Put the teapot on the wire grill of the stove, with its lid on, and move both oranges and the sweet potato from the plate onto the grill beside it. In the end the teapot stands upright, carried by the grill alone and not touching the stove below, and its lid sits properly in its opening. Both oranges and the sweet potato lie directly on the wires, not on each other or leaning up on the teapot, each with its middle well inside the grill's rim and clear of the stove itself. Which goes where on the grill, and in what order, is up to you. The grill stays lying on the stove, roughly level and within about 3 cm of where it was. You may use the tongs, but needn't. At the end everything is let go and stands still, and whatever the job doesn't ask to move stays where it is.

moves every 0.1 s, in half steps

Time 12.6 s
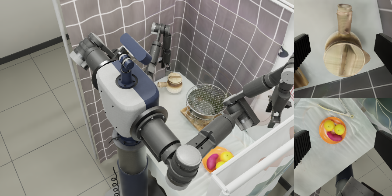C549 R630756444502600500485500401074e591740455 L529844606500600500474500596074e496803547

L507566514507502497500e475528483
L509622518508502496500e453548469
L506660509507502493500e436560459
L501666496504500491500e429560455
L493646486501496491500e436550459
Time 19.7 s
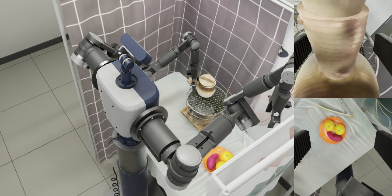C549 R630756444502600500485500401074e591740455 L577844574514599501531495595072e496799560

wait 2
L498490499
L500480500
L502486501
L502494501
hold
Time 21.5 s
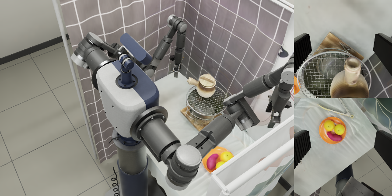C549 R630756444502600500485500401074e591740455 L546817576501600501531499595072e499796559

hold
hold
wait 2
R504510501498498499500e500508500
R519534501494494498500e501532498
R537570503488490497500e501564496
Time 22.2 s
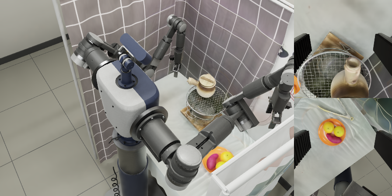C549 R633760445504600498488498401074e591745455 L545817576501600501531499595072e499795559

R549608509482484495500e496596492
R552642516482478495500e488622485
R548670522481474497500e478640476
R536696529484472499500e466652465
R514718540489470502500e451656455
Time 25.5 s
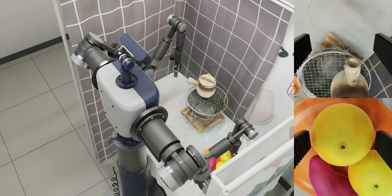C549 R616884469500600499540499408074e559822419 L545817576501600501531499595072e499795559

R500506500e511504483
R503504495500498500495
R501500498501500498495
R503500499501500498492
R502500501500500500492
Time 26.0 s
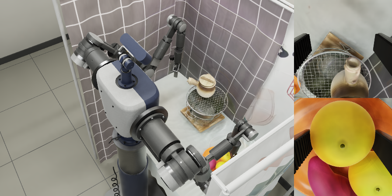C549 R616885469499600500540500408067e560822416 L545817576501600501531499595072e499795559

R500500500500500500492
R500498500500500500492
R500500500500500500495
R502500501500500500495
R500494500500500500506
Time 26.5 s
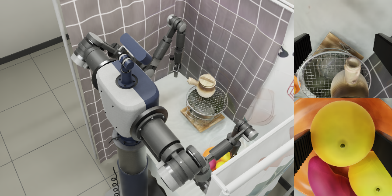C549 R616885469499600500540500408067e560822416 L545817576501600501531499595072e499795559

R500488500
R500480500
R500474500
R503478502
R503490502
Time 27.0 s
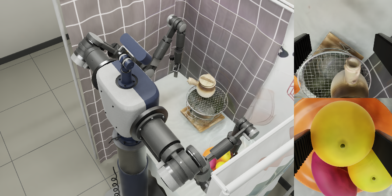C549 R616881469499600500540500408067e561821417 L545817576501600501531499595072e499795559

hold
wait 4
R503472509503502499500e507492512
R508406532506508499500e521472541
R511336553509512497500e536448572
R506298564515514496500e542432585
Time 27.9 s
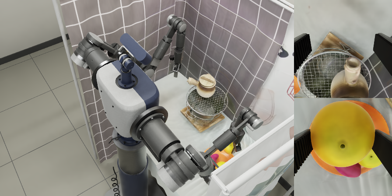C549 R616858475500600503534503406067e565816425 L545817576501600501531499595072e499795559

R495312554514514497500e536430579
R494372534511510498500e524448554
R499444519507504497500e509478523
R501486506
hold
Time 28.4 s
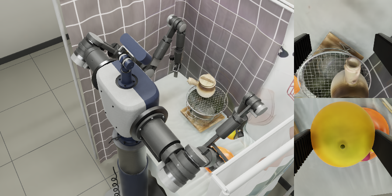C549 R616836481502600509529508405067e570806435 L545817576501600501531499595072e499795559

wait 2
R502500508e501496503
R507500536503502499500e504488512
R512500573506504499500e504476522
R512500604508506498500e507466533
R508500628508508498500e507456540
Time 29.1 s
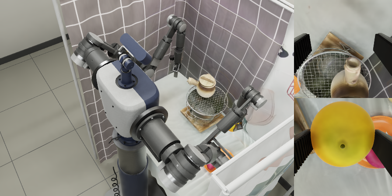C549 R619837498503599513523512404067e571801440 L545817576501600501531499595072e499795559

R499498641510508499500e505448547
R489496649511510498500e502444547
R480498645511512498500e502444544
R472500635510510499500e499444540
R468502616509510501500e497448537
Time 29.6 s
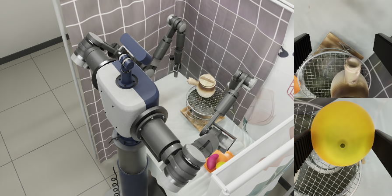C549 R615838534506597523512522403066e572788451 L545817576501600501531499595072e499795559

R469502593507510500500e497456529
R474502567504506501500e497466522
R484502538503502499500e498478513
R493500514e499492504
hold
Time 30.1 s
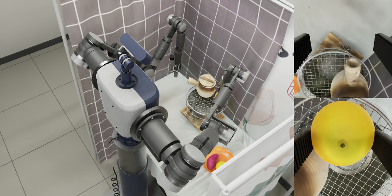C549 R611839546507596526508525403066e571782455 L545817576501600501531499595072e499795559

hold
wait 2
R502510501
R502520501
R498514499
R498510499e526498486
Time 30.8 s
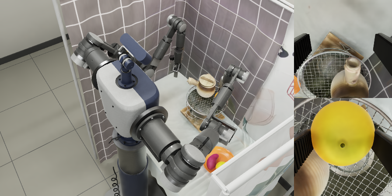C549 R610841548507596526508526404066e572782455 L545817576501600501531499595072e499795559

R498514499e531498482
R513512492
R504510498
R501506498500500500514
R500502500499500502509e511496495
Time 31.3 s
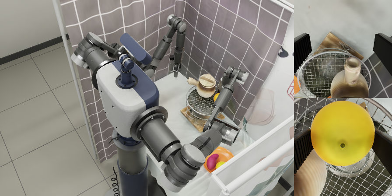C549 R610843547507596526508525404069e575782452 L545817576501600501531499595072e499795559

R500500500499500502507e512494496
R506498499
hold
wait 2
R499492497
R498486496
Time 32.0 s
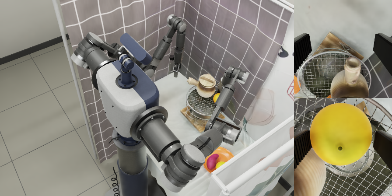C549 R610843547507596526508525404073e577781452 L545817576501600501531499595072e499795559

R499478494
R499476494e522494488
R499472494e528490487
R507472490
R504474493
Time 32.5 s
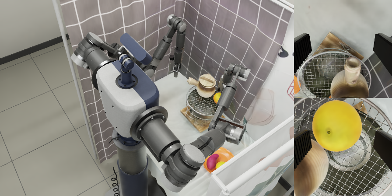C549 R610836545507596526508525404073e580780450 L545817576501600501531499595072e499795559

R502486497
R503496499e509498494
hold
hold
hold
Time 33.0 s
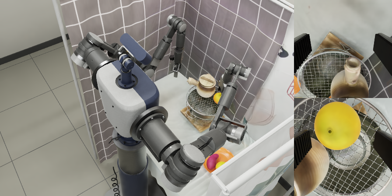C549 R610835545507596526508525404073e581780450 L545817576501600501531499595072e499795559

hold
R498500492e498508496
R499502468497502501500e495524489
R502508436493504503500e489542483
R503514406489506505500e483556474
R502518381487508506500e478564468
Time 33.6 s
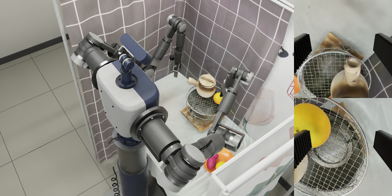C549 R611835529506598519505519402073e579788446 L545817576501600501531499595072e499795559

R502520364486512507500e473570465
R496524358484518509500e472566462
R493524366486518510500e473560465
R491520391490514508500e477548470
R491514431494510506500e484530480
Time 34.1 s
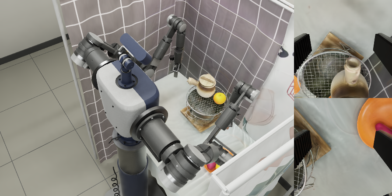C549 R610839497501600507491507401073e573802438 L545817576501600501531499595072e499795559

R494508472e494512491
R498504496
hold
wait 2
R501516488e490512493
R506554456501504503500e467538478
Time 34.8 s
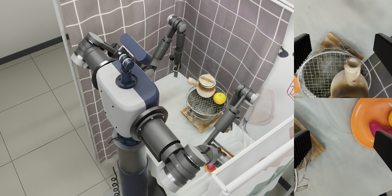C549 R610841494501600506490506401073e572804437 L545817576501600501531499595072e499795559

R505602410498508506500e438568456
R498636362492512509500e416582442
R486642330486514507500e406578435
R477620336484512506500e415562441
R477580379487508506500e441538458
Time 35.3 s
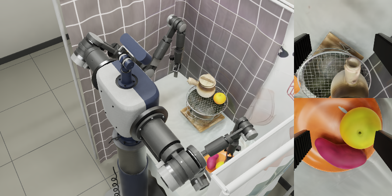C549 R609871458496600498481497402073e552821423 L545817576501600501531499595072e499795559

R487534448493504503500e476516482
R495508489
hold
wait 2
R497510498
R495518497
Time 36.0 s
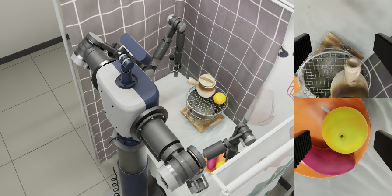C549 R608875454496600496480495402073e549823420 L545817576501600501531499595072e499795559

R492522494e509514465
R492522494e514514457
R501522488
R499522494
R498514499
